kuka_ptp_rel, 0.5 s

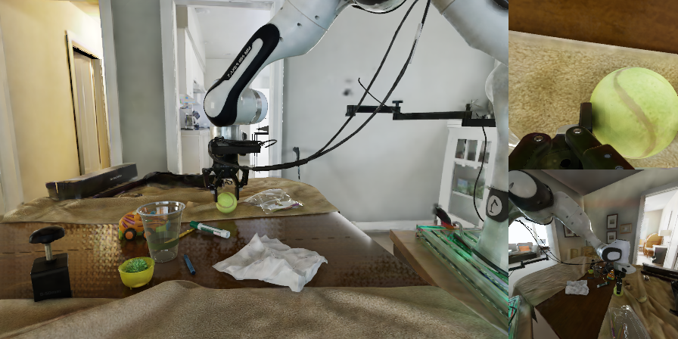R joints -7 41 -18 -99 15 136 30, 619 -253 55, 0 0 -100, 88 48 0, 62. Camera 405 545 282, 16 -97 -17, -99 -16 0

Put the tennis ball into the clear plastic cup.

PTP_REL {A1 4.89, A2 -6.53, A3 -0.05, A4 -1.67, A5 -3.22, A6 -4.20, A7 1.89}
GRIP(44.8)
